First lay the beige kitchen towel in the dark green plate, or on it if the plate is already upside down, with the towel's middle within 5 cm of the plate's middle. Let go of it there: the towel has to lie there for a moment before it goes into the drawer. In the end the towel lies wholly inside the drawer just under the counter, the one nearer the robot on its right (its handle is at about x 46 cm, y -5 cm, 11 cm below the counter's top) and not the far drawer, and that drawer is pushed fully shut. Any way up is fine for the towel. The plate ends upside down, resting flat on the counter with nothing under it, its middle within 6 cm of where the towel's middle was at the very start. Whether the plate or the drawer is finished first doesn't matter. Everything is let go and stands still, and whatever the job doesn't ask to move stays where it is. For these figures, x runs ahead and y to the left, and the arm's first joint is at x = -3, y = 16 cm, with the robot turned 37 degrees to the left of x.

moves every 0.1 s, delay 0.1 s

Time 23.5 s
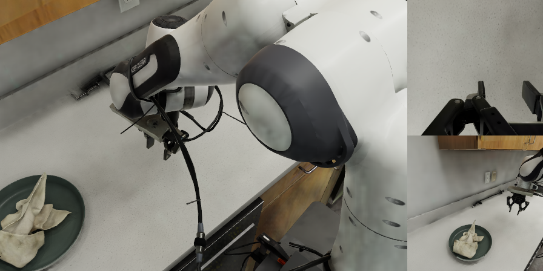C551 R476700402485598489420495560050e536565328

R543497507503502505500
R535497505503501505500
R536497506503502505500
R537497507503502505500
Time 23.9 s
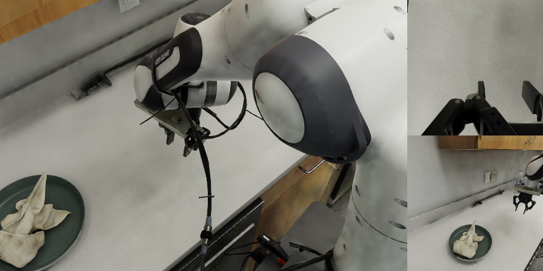C551 R488700405484598489422494562050e540563328

R542498508504502505500
R534498506504502505500
R535498506504502505500
R536497507504502505500
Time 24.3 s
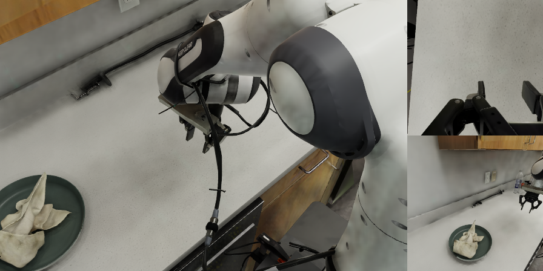C551 R498700407483598490424493564050e543562328

R541498509504502505500
R533498507504502505500
R535498506504502505500
R536499506505502505500
